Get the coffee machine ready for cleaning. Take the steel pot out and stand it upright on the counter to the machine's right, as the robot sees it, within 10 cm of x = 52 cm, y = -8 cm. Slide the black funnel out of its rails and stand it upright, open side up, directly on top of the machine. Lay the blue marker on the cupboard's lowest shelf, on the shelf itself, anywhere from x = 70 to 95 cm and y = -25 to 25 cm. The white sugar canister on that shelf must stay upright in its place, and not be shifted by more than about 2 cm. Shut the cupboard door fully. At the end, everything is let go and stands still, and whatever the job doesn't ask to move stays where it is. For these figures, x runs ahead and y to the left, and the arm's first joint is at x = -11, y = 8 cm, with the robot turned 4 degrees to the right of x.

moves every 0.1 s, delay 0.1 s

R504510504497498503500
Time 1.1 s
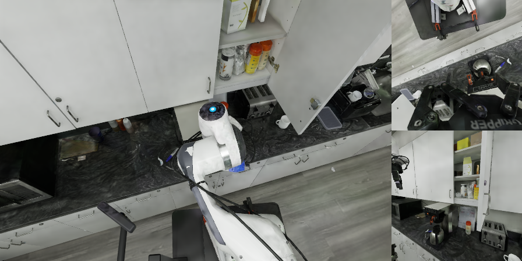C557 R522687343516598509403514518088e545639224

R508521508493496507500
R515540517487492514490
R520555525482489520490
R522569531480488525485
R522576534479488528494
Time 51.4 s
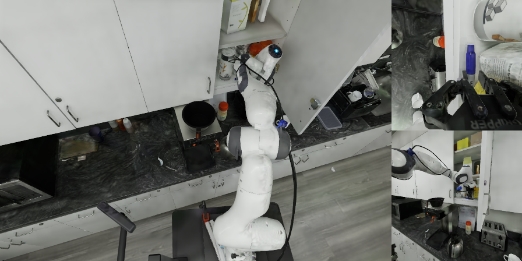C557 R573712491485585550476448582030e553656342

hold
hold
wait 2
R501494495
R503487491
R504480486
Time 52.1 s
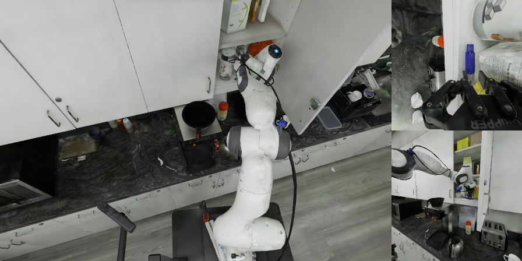C557 R573712491485585551476447582030e553655342

R505475480
R507474468
R508478456
R512481439498498500500
R515482427498497499500
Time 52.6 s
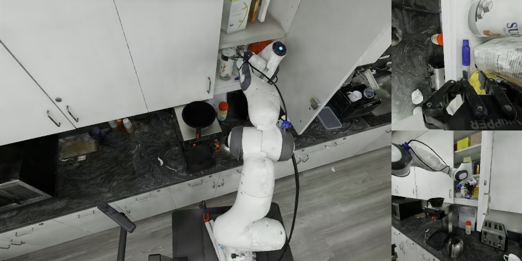C557 R577703486486584552477446581030e553648335

R517483417500494496500
R518484411501491494500
R520484404504485490494
R523485399506481487494
R525485394508478484491
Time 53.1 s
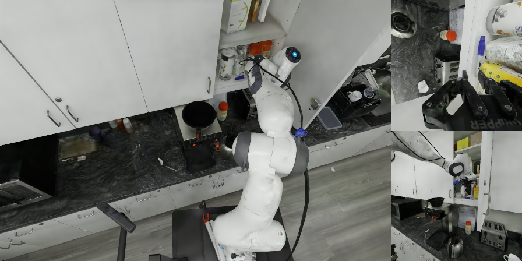C557 R586696464489583554464446576024e553633316

R524485391509476483500
R523484391510475483493
R522484391510475484500
R521484393511475484492
R521484395512475484500
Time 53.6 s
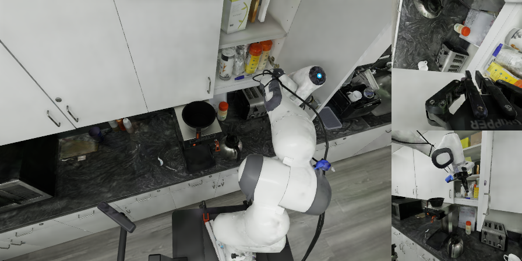C557 R599687432492580559433452556016e551623288

R520485398512475483493
R519485400512474483500
R520485403513473483490
R521486406512472484493
R528489417511470484493
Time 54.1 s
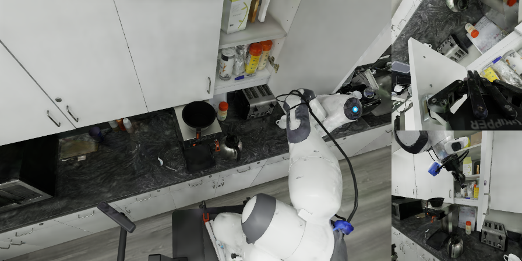C557 R612680403493574567412464532005e550622263

R534491430511469484500
R544494452511467485500
R551497471510466486500
R554498491508468488500
R557498506507471489500
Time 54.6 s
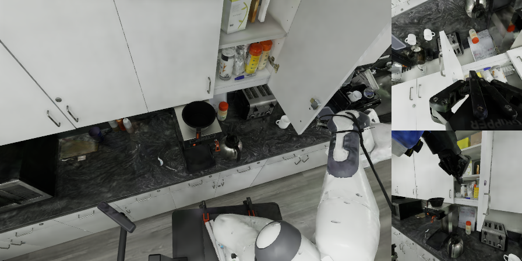C557 R630676380484568572402481496000e555626250

R550499516505476491500
R543499521504479492500e517489586
R531499520502484493500e506491583
R524498517501487493500
R517498513500490494500
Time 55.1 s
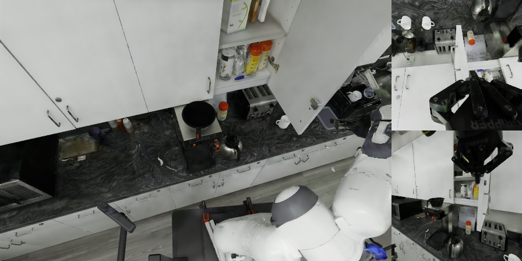C557 R647676383472565571405491471000e565624270

R513498510501492495500
R512498509502492496500
R513498509502492496500
R517499514502489495500
R521501520502487494500
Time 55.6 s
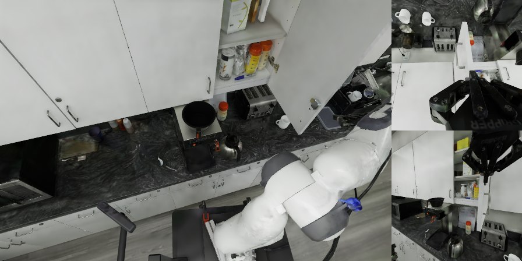C557 R650675386468564570407493464000e563624290

R519503534502484494500
R516504545502482494500
R504504555502482495500
R494502561502482496500
R490498553502485497500
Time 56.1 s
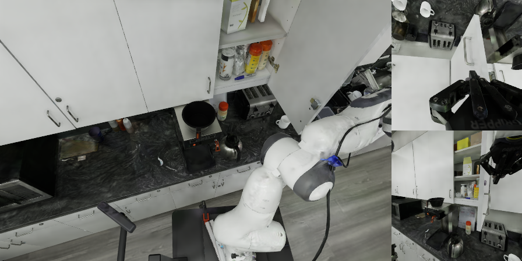C557 R653677400460565565414498449000e569633312

R490494542503487497500
R495491523503491498500
R499488509503494499500
R501486501503496500500
R501485498504497501500
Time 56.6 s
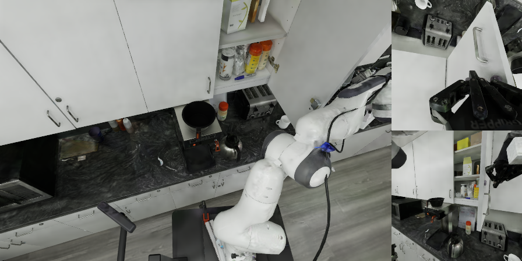C557 R650680413455567559420499440000e574641321

R500486499504498501500
R499487500504498501500
R499490500503498500500
R500494500
R500497500
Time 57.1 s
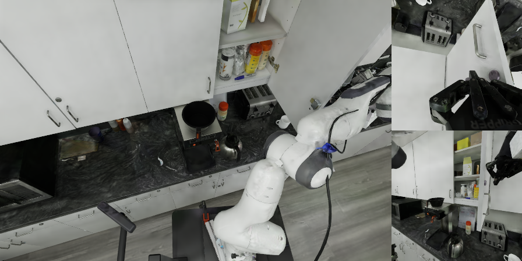C557 R650676413454565560421500439000e575641321

hold
hold
hold
hold
hold
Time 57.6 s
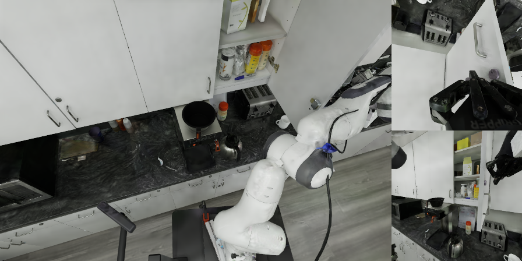C557 R650676413453565560421501438000e574641320

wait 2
R488500498
R476500496500499500500
R461500494
R448500492500498501500
R442499491
R435499491502499502500
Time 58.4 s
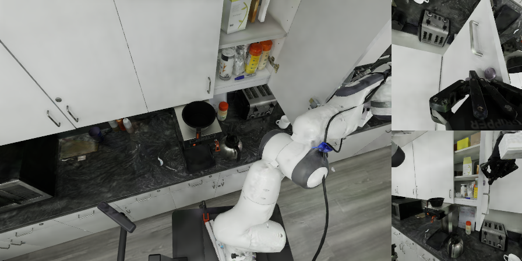C557 R641676413453567558423501436000e568637317

R426500494503499503500
R419502495503499504500
R414503498503500505500e490464402
R412504500503501507500e505472396
R404503504503502508500
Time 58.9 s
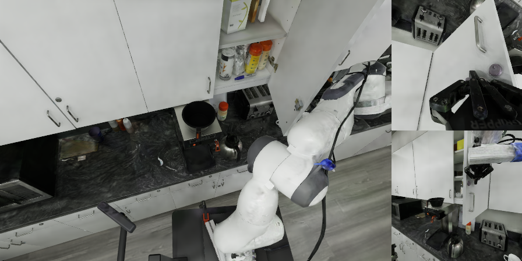C557 R624675414456569558423504436000e558627303

R396501508503502507500
R390501515503503507500
R388502521502504506500
R389503529501505505500
R393504534501506504500
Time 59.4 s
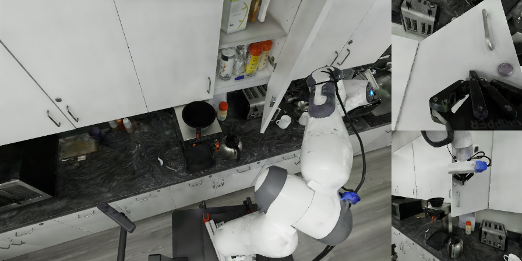C557 R596675422457566562419504441000e559622281

R401504542500507503500
R409505548500508503500
R417505555499509503500
R424506561499509503500
R433506564499509502500
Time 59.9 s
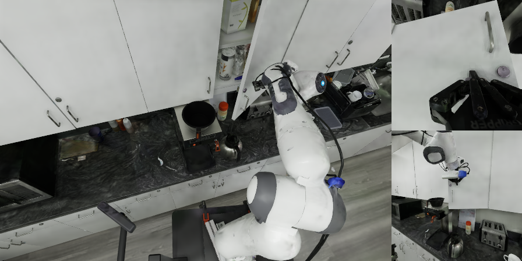C557 R567674439462564567414502449000e555622284

R440506567499509501500
R448506561499508501500
R455506554499507500500
R466505543500506500500
R477502534500506500500
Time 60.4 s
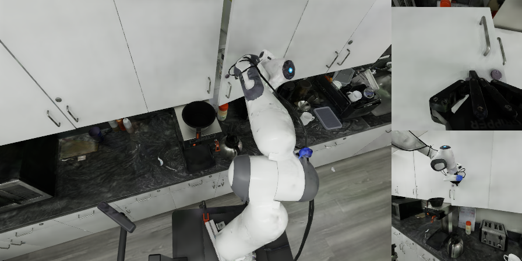C557 R548676459467564569410501456000e545624299

R483500528500506500500
R486499526500506500500
R486499524501505500500
R486500524501505500500
R488501518501504500500
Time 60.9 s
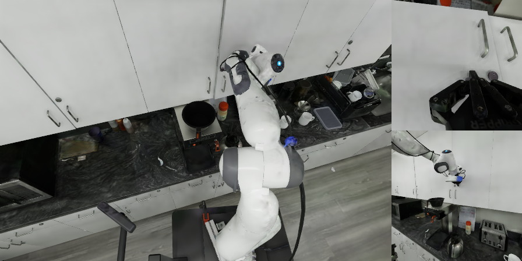C557 R545676468469565570409501459000e541627307

R490501513501504500500
R495498496501503500500
R500495481
R505491462501503500540
R509488443500502500540
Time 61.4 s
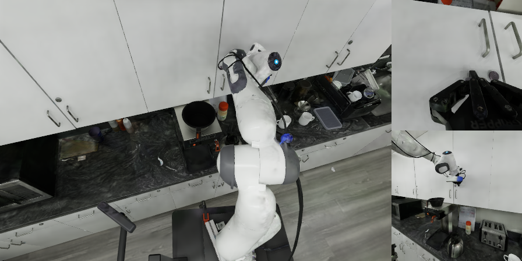C557 R546675469471564571408501461002e541628308

R506489437499501501540
R502491438499500502540
R496497452500499502540
R491503466500499502540
R488508478500500501540
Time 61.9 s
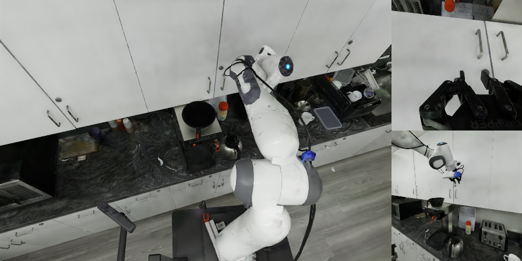C557 R552669454472564571407501462050e547623294

R487509486500500500530
R488508489500500500521
R489506490500500500512
R491505491
R495503492
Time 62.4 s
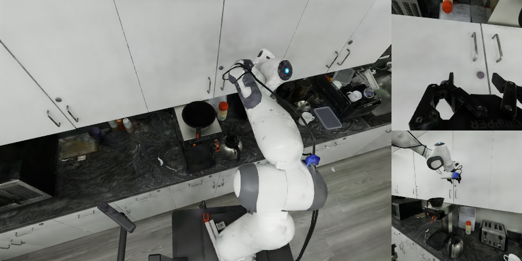C557 R549671452472564571407501462081e549622291

R499501495
R502500497
R502500500
hold
R500500502
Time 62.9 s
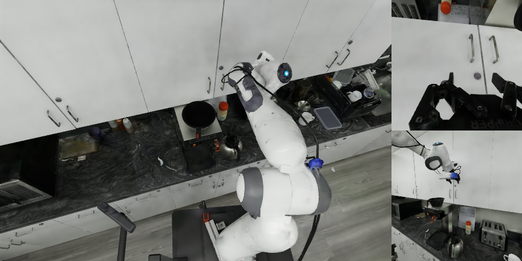C557 R549671450471564571407500462081e550622289

R499500503
R500500503
R500500503
R501500503
R501500503
R501500503
R501500503
R501500503
R501500503
R501500502
R501499502
hold
